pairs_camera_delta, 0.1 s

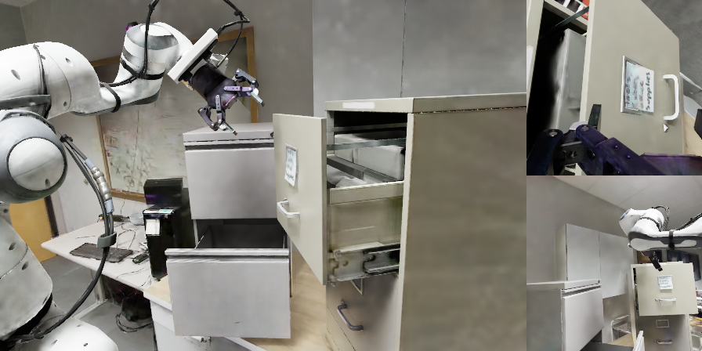R -30 -128 705, 70 67 -25, -69 72 1, 88. Camera 772, -5 -97 -23

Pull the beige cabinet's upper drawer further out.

position x=+33 y=-19 z=-5 rotation rx=-1.4 ry=-0.2 rz=+7.7
